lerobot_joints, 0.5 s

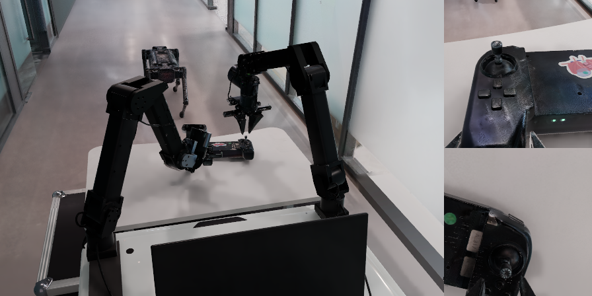R joints 16 112 95 -65 1 10, 392 -179 80, 9 2 -100, 14 -99 -1, 22. L joints -53 115 45 42 -36 -16, 358 2 34, 89 -20 -42, -23 -97 -1, 40. Camera -804 206 722, 84 -21 -49, -24 -97 0
{"right_j1.pos": 15.7, "right_j2.pos": 111.8, "right_j3.pos": 95.3, "right_j4.pos": -64.5, "right_j5.pos": 1.2, "right_j6.pos": 10.0, "right_grip.pos": 25, "left_j1.pos": -53.0, "left_j2.pos": 114.8, "left_j3.pos": 44.9, "left_j4.pos": 41.8, "left_j5.pos": -36.4, "left_j6.pos": -15.8, "left_grip.pos": 46}

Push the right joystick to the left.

{"right_j1.pos": 15.7, "right_j2.pos": 112.7, "right_j3.pos": 94.0, "right_j4.pos": -62.9, "right_j5.pos": 1.4, "right_j6.pos": 9.9, "right_grip.pos": 25, "left_j1.pos": -53.0, "left_j2.pos": 114.8, "left_j3.pos": 44.9, "left_j4.pos": 41.8, "left_j5.pos": -36.4, "left_j6.pos": -15.8, "left_grip.pos": 32}
